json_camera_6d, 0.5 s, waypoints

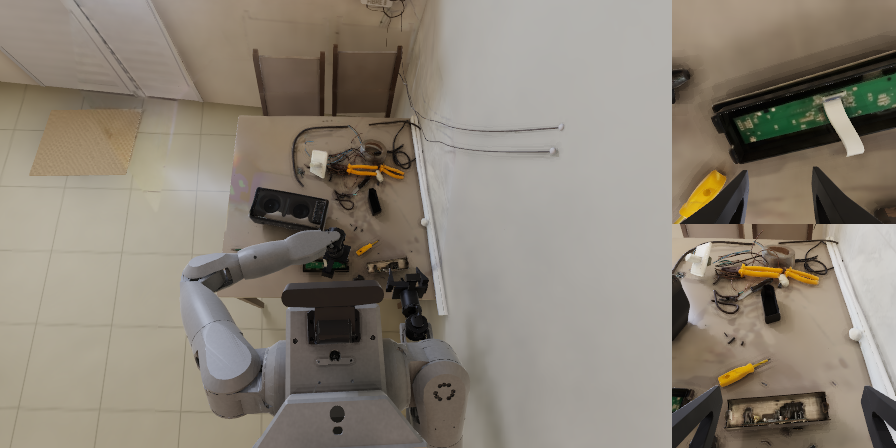R 235 163 1182, -4 -73 68, 100 -3 2, 89. L 2 135 1358, 3 40 92, -95 -27 15, 38. Camera 1413, 1 -33 -95
{"right": {"position": [0.235, 0.163, 1.182], "rotation": [-0.005, -0.678, -0.735, 0.999, -0.031, 0.021], "gripper": 0.089}, "left": {"position": [0.002, 0.135, 1.358], "rotation": [-0.305, 0.878, -0.369, -0.952, -0.268, 0.150], "gripper": 0.038}}

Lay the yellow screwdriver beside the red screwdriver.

{"right": {"position": [0.235, 0.163, 1.182], "rotation": [-0.006, -0.678, -0.735, 0.999, -0.032, 0.021], "gripper": 0.089}, "left": {"position": [0.091, 0.091, 1.364], "rotation": [-0.772, 0.628, -0.102, -0.629, -0.730, 0.268], "gripper": 0.040}}
